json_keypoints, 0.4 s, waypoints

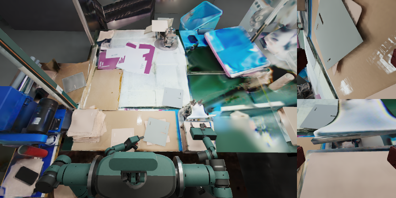R 322 -420 203, 79 0 -61, -1 -100 -2, 86. L 227 13 64, 37 -67 -64, -36 53 -77, 86. Camera 18 -36 1186, 46 -2 -89, 1 -100 2
{"right": {"points": [226.4, -420.5, 275.9, 322.2, -367.4, 203.6, 321.0, -473.4, 201.9]}, "left": {"points": [182.8, 93.4, 141.0, 208.1, 41.1, 23.4, 246.7, -15.2, 104.4]}}

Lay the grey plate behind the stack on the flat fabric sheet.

{"right": {"points": [226.3, -420.5, 275.8, 322.1, -367.4, 203.4, 320.8, -473.4, 201.7]}, "left": {"points": [182.7, 95.4, 164.7, 208.5, 42.7, 47.4, 246.9, -13.2, 128.7]}}
